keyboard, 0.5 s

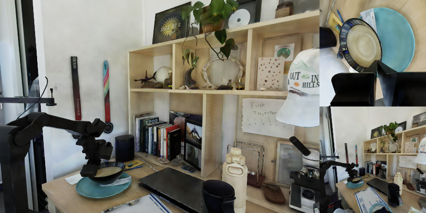R -286 374 792, 5 88 48, 0 48 -88, 0. Camera 507, 0 11 99, 100 0 0

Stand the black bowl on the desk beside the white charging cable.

> a1 f12 w1 i1 l1 z38
